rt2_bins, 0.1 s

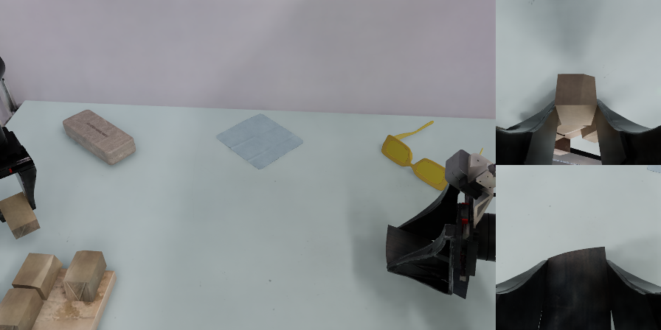R 337 -189 96, 32 91 -27, 94 -34 -1, 61. L 392 376 84, 1 3 -100, 67 -74 -2, 38. Camera -34 7 565, 75 3 -67, 5 -100 1

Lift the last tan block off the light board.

0 128 128 128 128 128 128 129 121 118 135 134 120 122 255
